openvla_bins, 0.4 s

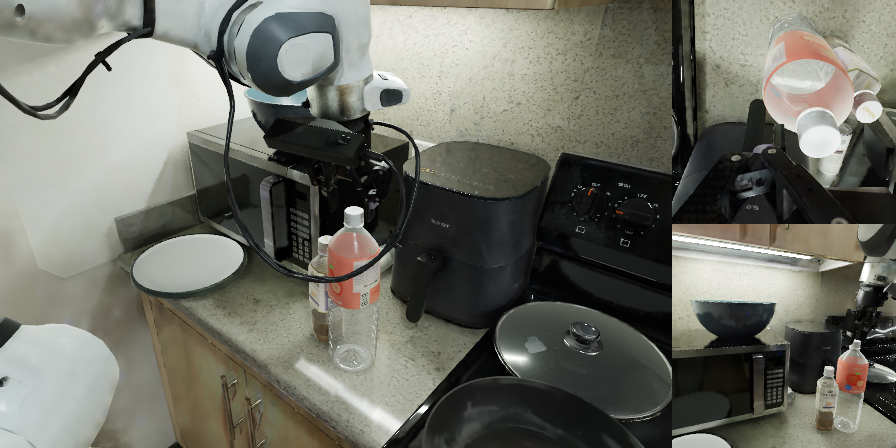R 24 -22 718, 10 79 61, -85 -25 47, 60. Camera 618, 0 -89 -46

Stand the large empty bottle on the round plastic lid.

128 128 128 128 128 128 173
